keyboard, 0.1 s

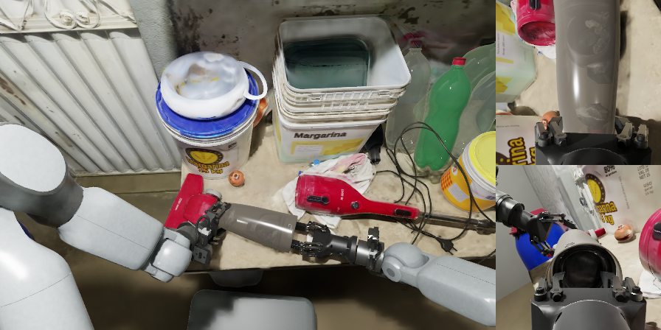R 105 871 256, -93 22 31, 37 37 85, 55. L -56 877 306, 42 72 56, -21 67 -71, 75. Camera 925, 0 88 48, 100 0 0

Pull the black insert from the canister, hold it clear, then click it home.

R> d2 s1 z34 L> x41
